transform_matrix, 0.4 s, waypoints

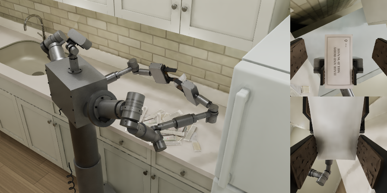R 563 -62 250, 1 100 0, 41 0 -91, 46. L 601 -3 269, 40 -90 19, -42 1 91, 78. Camera -553 -1268 1275, 48 67 -56, 81 -59 0
right matrix: 0.912 0.411 0.007 0.563 -0.007 0.000 1.000 -0.062 0.411 -0.912 0.003 0.250; gripper: 0.046
left matrix: 0.815 -0.416 0.403 0.601 0.445 0.006 -0.895 -0.003 0.370 0.909 0.190 0.269; gripper: 0.078

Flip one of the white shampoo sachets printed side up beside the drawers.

right matrix: 0.911 0.413 0.008 0.565 -0.010 0.002 1.000 -0.049 0.413 -0.911 0.006 0.261; gripper: 0.042
left matrix: 0.812 -0.420 0.406 0.601 0.448 0.002 -0.894 -0.016 0.374 0.908 0.190 0.277; gripper: 0.073
